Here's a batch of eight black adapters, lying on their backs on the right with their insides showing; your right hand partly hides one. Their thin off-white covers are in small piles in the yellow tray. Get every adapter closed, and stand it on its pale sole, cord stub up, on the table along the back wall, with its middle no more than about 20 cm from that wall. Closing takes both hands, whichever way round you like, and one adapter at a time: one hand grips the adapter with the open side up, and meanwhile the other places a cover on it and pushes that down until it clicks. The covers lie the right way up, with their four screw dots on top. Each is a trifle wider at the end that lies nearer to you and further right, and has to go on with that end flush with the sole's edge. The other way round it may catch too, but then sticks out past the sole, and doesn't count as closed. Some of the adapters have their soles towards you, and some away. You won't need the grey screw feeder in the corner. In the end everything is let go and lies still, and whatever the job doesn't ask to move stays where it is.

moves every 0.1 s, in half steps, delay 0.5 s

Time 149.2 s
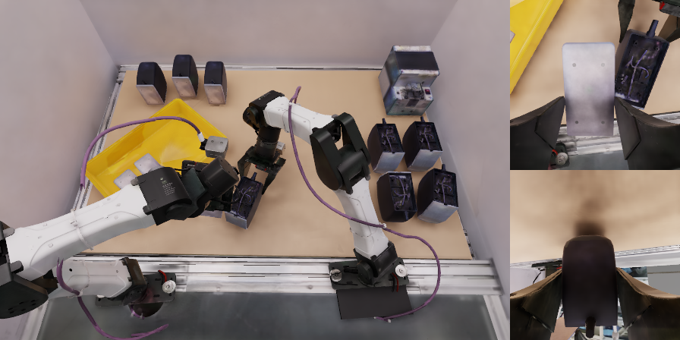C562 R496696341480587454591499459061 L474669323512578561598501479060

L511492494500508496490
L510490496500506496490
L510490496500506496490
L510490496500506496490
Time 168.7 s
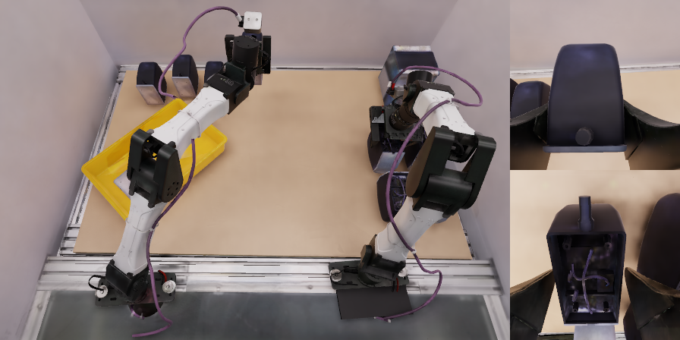C562 R596691374500596528600501498085 L495654431510519598599496490062

L475412531574488467490
L482386523567490469490
L490394515554492474490
L494406510542494480490
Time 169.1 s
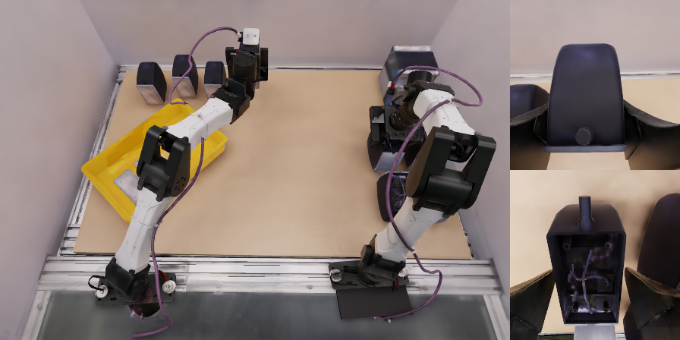C562 R596691374500596528600501498085 L493671439507513599600498494062

L503442499531496487490
L510486491517496494490
L510488491517496494527
L507500492512496496527
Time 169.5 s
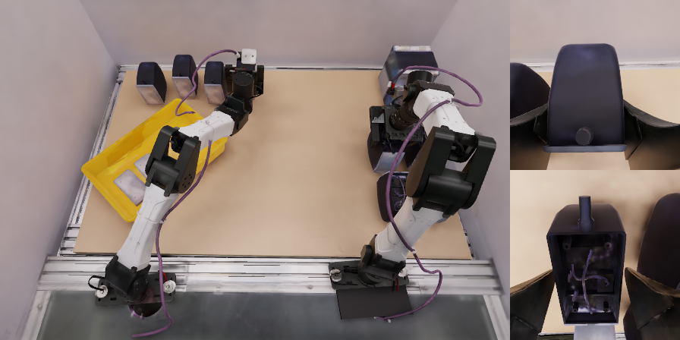C562 R596691374500596528600501498085 L490687441504513599600501496062

L504498495510496497524
L507504494507498499500
L507506494507498499500
L507506494507500499500
